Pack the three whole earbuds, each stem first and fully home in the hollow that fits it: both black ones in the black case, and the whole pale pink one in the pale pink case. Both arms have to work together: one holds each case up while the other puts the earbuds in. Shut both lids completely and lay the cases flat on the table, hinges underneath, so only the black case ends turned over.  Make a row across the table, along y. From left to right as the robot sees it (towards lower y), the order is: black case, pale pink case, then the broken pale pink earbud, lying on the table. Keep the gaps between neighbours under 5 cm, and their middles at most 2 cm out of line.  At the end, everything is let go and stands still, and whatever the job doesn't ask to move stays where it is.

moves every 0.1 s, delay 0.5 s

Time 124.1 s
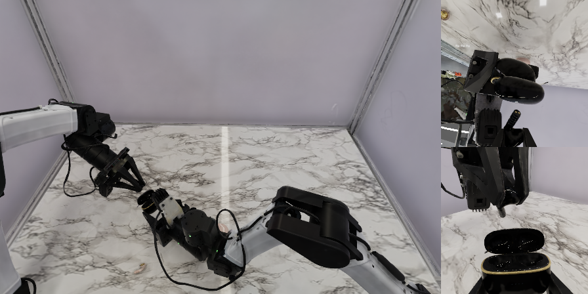C541 R457652356424507564564498577053 L456636357576559473522516596017

R497508498 L503486501502499496500
R501511499 L503486500502500496500
R502509501 L503486499501500496500
R503503503 L503486499501500496500
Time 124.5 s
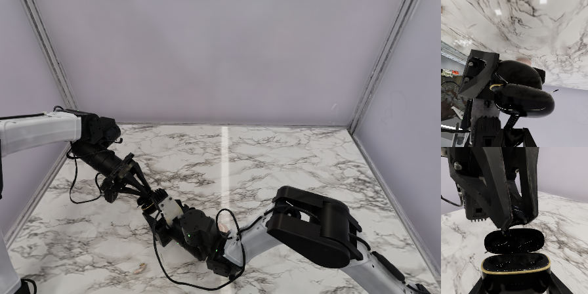C541 R456652357424507564564498577053 L458639357577558474520516597017

R502499503 L503488499501500496500
R502498502 L502491500
R501499502 L501495500
R501499502 L500498500
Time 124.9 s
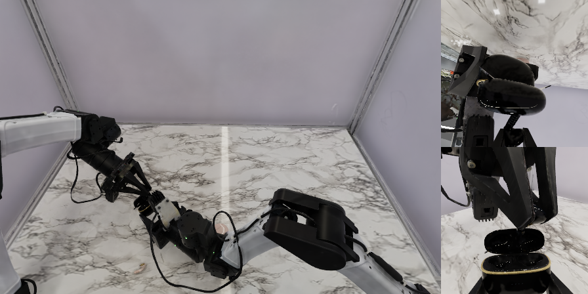C541 R455654355423508564563497577053 L458638358577558475520515597017

hold
hold
hold
hold
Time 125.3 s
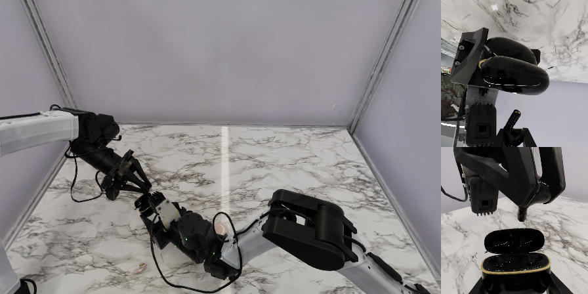C541 R455654356424507564564497577053 L459635357579556476520513597017

hold
hold
hold
L500504500
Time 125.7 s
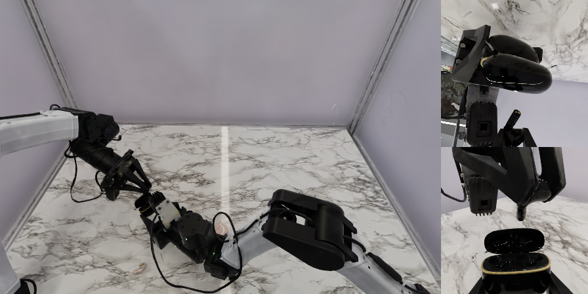C541 R455654356424507564564497577053 L459635357580555476520513597017

L501506500
L502511498500500499500
L503517496500501498500
L504521495500501497500
L505523494500501496500
L504519496501501496500
L502515497501501497500
L499512499
L496511500
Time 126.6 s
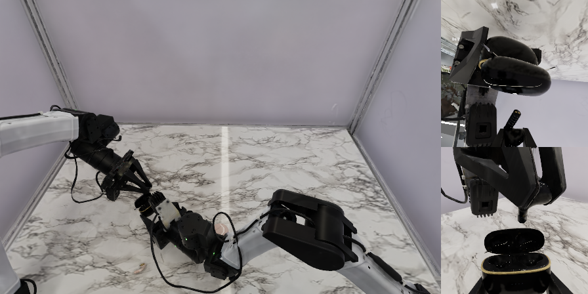C541 R455654356424507564564497577053 L459637357580555475520514597017

L492512500
L488512500
L484512501
L482512500497500500500
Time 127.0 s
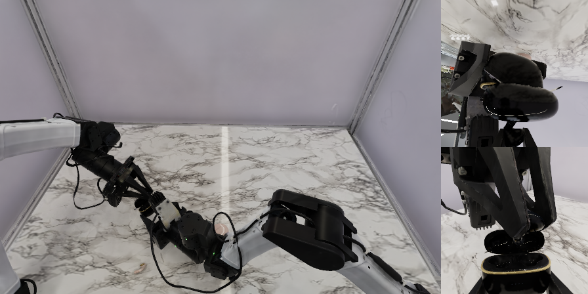C541 R455654356424507564564497577053 L459639356581553476521512597017

L482510500497500500500
L483509501
L481510503
L479511506
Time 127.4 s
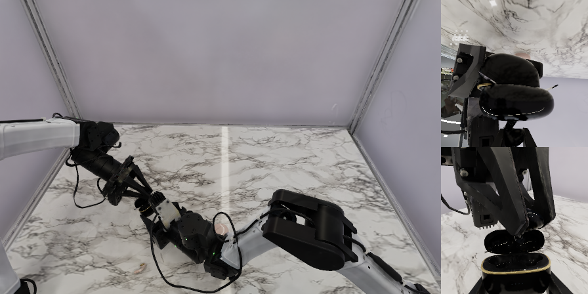C541 R455654356424507564564497577053 L457640357582553476522509597017

R500498500 L478513506500500503500
R500497500 L479515503499501504500
R500497500 L481514500499502504500
R500497500 L481514500498502504500
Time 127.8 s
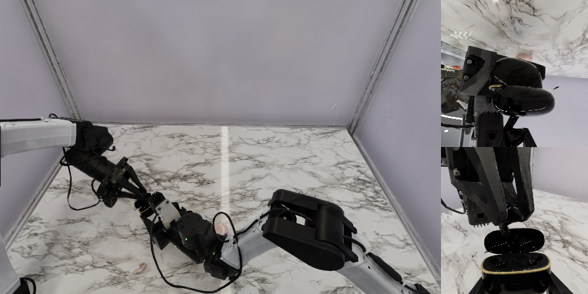C541 R455655356423508564564496577053 L454640356583550475522512597017

R500498500 L481510501498502503500
L481506501498502503500
L484499500498502505500
L488494499498502506500
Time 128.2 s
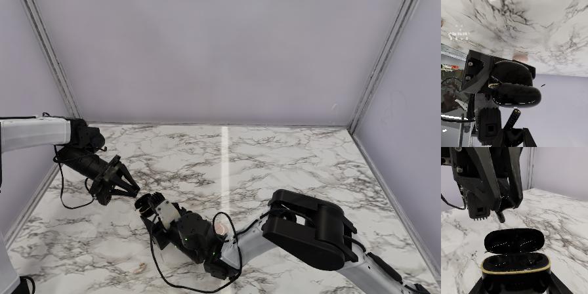C541 R455655356423508564564496577053 L449641358584550477521510597017

L495492498499502511500
L500492496499502515500
L505493495500501520500
L510492493500501523500
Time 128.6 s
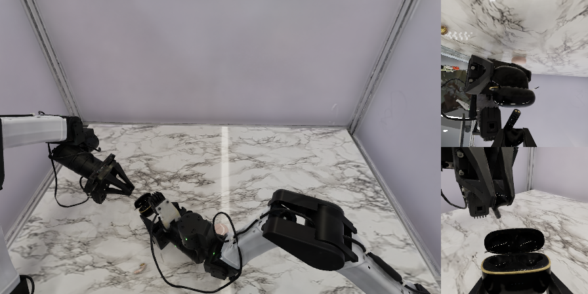C541 R455654356423507564564497577053 L445640360584550477521509597017

L514492493501500526500
L512495496501498526500
L507500499501497524500
L504502501501496522500
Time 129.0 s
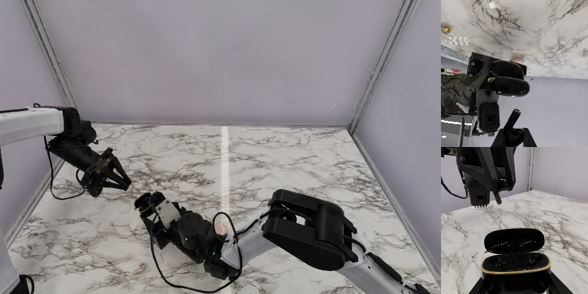C541 R455654356423507564564497577053 L445636362579557477521510597017

L501504502502496520500
L501503501502497518500
L501503500502497516500
L500504500502497515500
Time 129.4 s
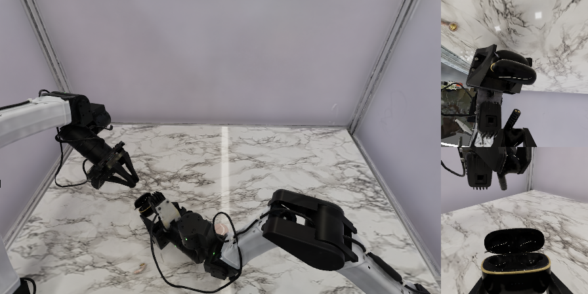C541 R455654356423507564564497577053 L451632359566571476523512597017

L500506501501497515500
L498508501501498513500
L497508502501498510500
L495511501500498508500
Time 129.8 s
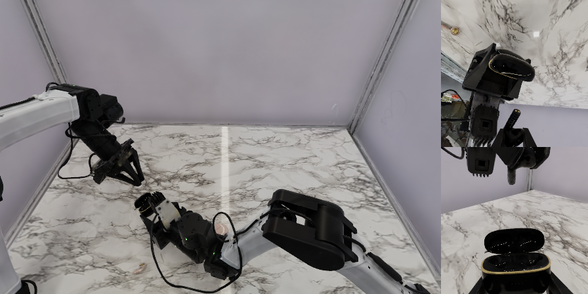C541 R455654356423507564564497577053 L454631360557579478520512597017

L494511502499498507500
L495510501499498506500
L495510501500499506500
L495510501500499506500
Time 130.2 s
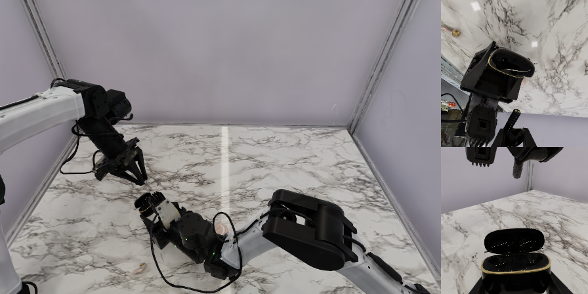C541 R455654356423507564564497577053 L456631359551584480519512597017

L496509501500499505500
L497508500499500504500
L498506500
L499505500
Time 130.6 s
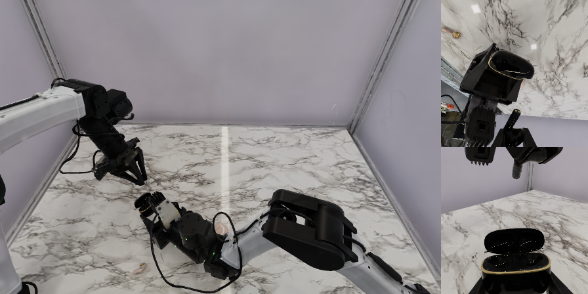C541 R455654356423507564564497577053 L455631360549585480518512598017

L500504499
L501502499
hold
hold
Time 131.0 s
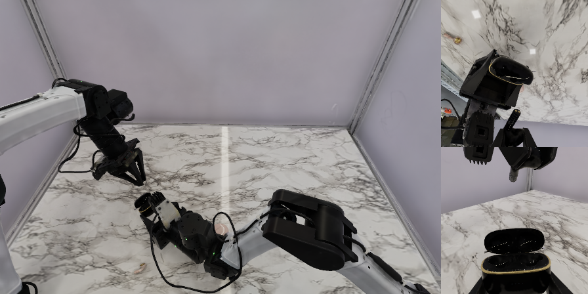C541 R455654356423507564564497577053 L454632360546587481517512598017

hold
hold
L501501499499500496500
L502501498499499493500
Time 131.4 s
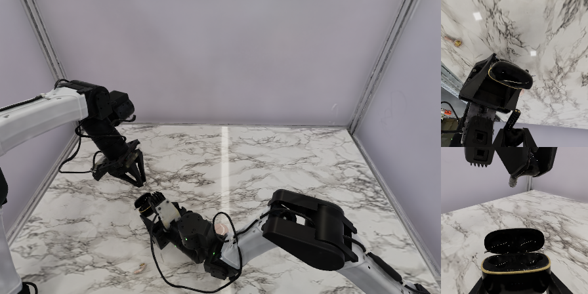C541 R455654356423507564564497577053 L454633360545587480517514598017

L504502497499499487500
L507499500500499482500
L511494501501499472500
L513490503503498465500
L515489503504498462500
L517488504505498462500
L517489506507499467500
L515491507508499472500
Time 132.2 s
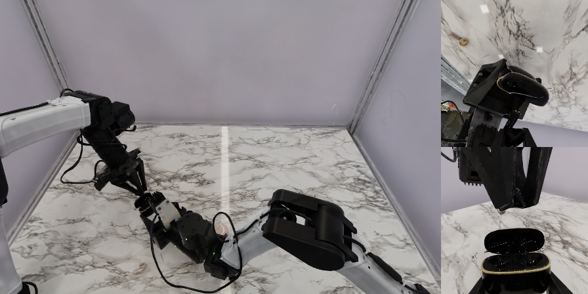C541 R455654356423507564564497577053 L455639356552581473517521596017

L511491508509500479500
L508492509509500485500
L506491510509500489500
L504493508508500491500
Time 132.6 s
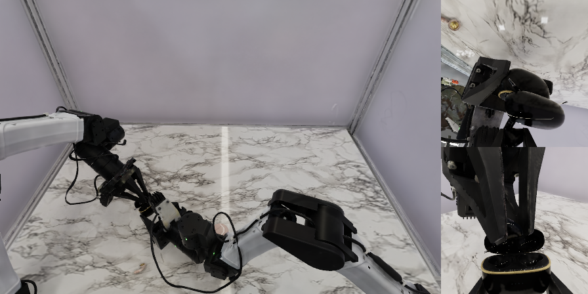C541 R455654356423507564564497577053 L457642354573563472518522596017

R499499499 L504492507507500492500
R498497498 L503491507506500492500
R498496498 L503489507506500493500
R498496498 L502489507506500493500
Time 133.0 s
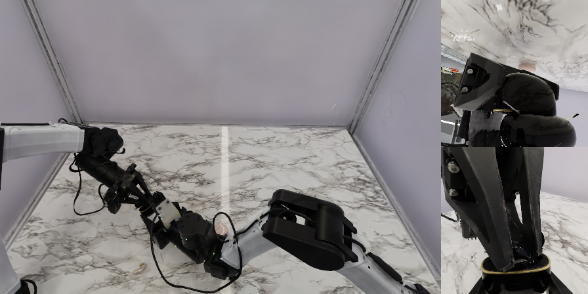C541 R456655356424508565565497576053 L459644354579555474520518596017

R499496499 L503489507506500493500
R499496499 L503489507506500493500
R499496499 L503489506505500493500
R499496499 L502490506505500494500
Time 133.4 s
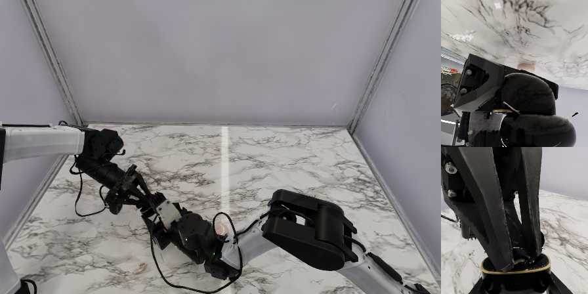C541 R456655356424509565565496576053 L460645354580555474520517597017

R498498498 L502492504504500496500
R498499497 L502494502503500497500
R498500497 L501495501
R498501497 L501496501
R498502497 L501497501
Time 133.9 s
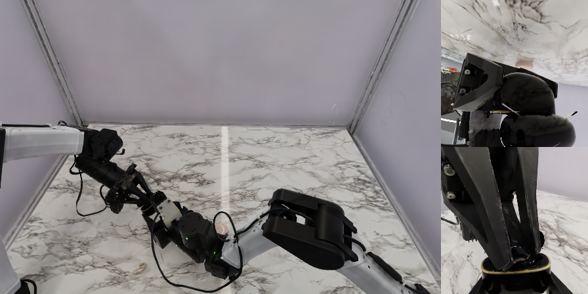C541 R456655357425508566565497575053 L460644355582552476520514597017

R498502497 L501498501
R498502497 L501498501
R498502497 L501498501
R498502497 L501498501
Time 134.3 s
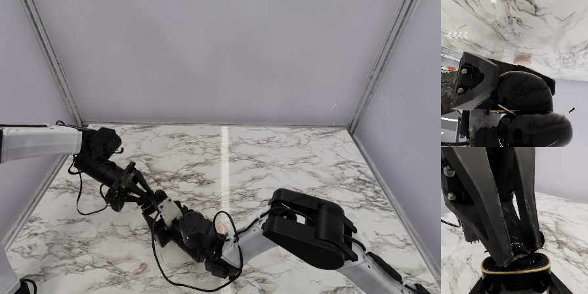C541 R456654357425506566566497575053 L460643355583551477520512597017

R498502497
R498502497
R499501498
R503500505 L497504497498500504500
R506499510500504500490 L497505497497500505500
R506498511500505500490 L497505497497500504500
R505498509501504500490 L497505498498499504500
R505498508501504500490 L496505498498499504500
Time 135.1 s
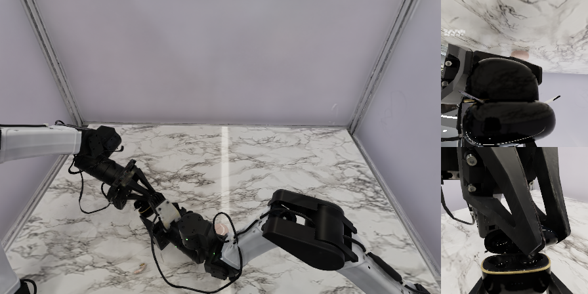C541 R454655354421508561561497579053 L461641356585548478521508598017

R504497507501503501490 L497505499498499504500
R503498506 L498503498498500503500
R502498505 L499502499
R501498504
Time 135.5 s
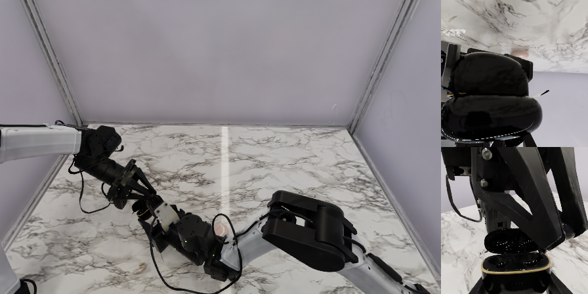C541 R454655353422508562561497579053 L461641356585548478521508597017

R501497502
R500498500
R499498499
R499498499
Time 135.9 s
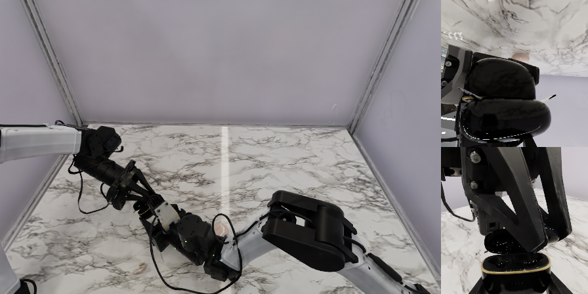C541 R455655355423508563563497577053 L460642356583550477520510597017

hold
hold
hold
hold
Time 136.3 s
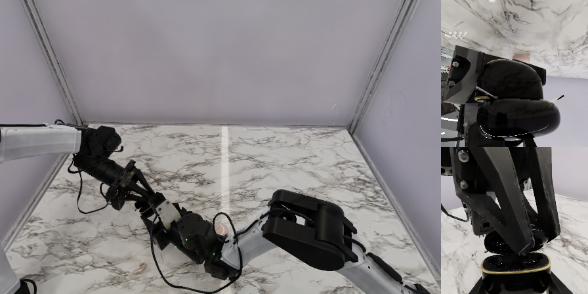C541 R455655355423508564564497577053 L460642356583551477520510597017

hold
hold
hold
hold
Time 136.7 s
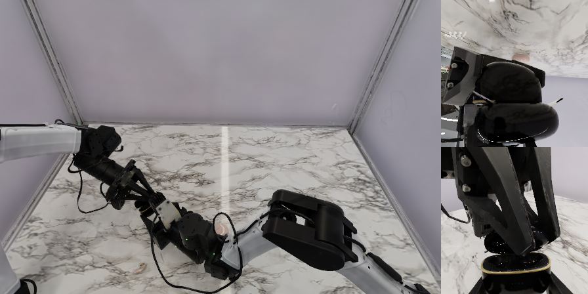C541 R455654355423507564564497577053 L460642356583551477520510597017

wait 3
L499500500
L498500501500500501500
L495501501
L494501501500500502500
L491503501500501503500
L489503502500501504500
L488503502500501504500
L488503500500501503500
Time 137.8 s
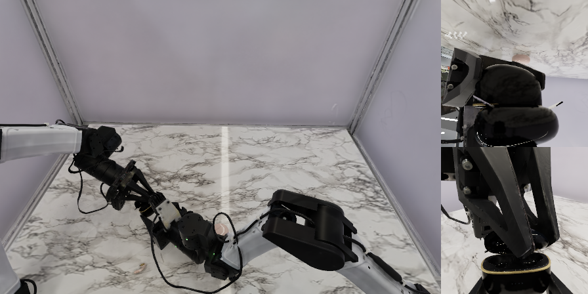C541 R455654355423507564564497577053 L460642356583551477520511597017

L489503499
L489502499
L490502500
L489502501
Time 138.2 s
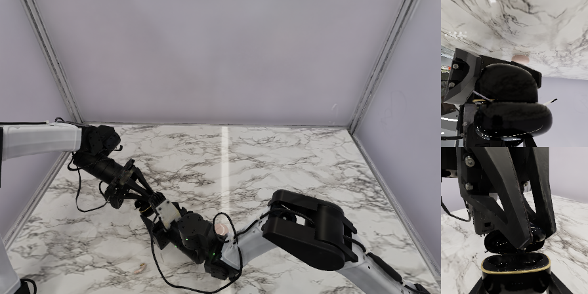C541 R455654355423507564564497577053 L459642357582552477520511597017

L489503502
L490503502
L490504503
L491504503501499503500
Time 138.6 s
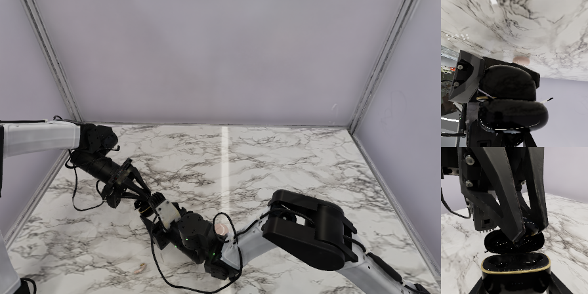C541 R455654355423507563563497577053 L457642357582552475521512597017

L492504503501499503500
L492505503502499503500
L492505504502499503500
L493505503502499503500
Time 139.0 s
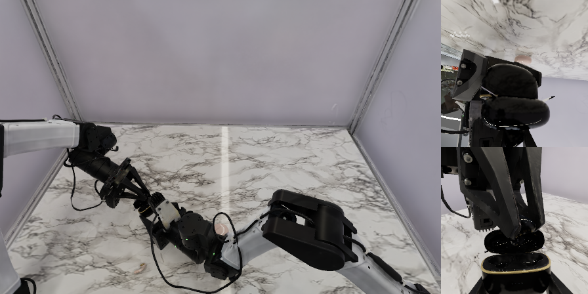C541 R455654355423507563563497578053 L456641356582551475522512597017

L493504503502499503500
L495504503502500503500
L497504502
L498503501
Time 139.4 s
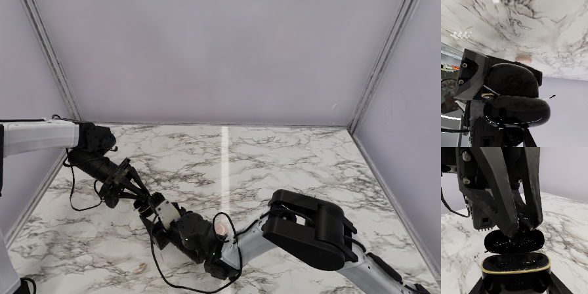C541 R455654355423507563563497578053 L456641356582551475522513597017

L499502501
R500498500
R500498500
R500497500
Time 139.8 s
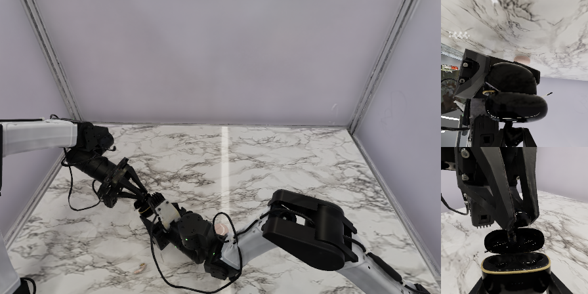C541 R455655355423508563563496577053 L455641357582552476521512597017

R500497500 L499500501
R500497500 L498499501
R500497499 L497498501
R499497499 L495498501
R499498499 L494498501
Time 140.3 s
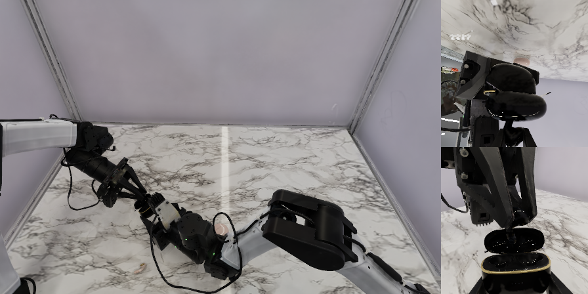C541 R455655355423508564563496577053 L454642357581553476521512597017

R499498499 L494499501
L494500502
R499501498 L497498502
R499502498 L496498502499499497500
